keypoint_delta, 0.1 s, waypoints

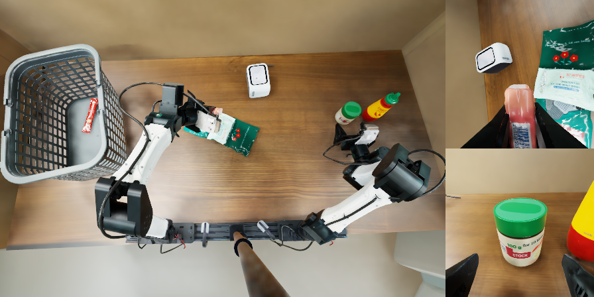R 497 859 353, -5 19 98, 100 2 5, 98. L -50 738 361, 64 65 41, -18 65 -74, 21. Camera 905, -1 96 29, 100 2 0

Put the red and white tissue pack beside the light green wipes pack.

R499501500505499500496500499 L524534498494505497502510487
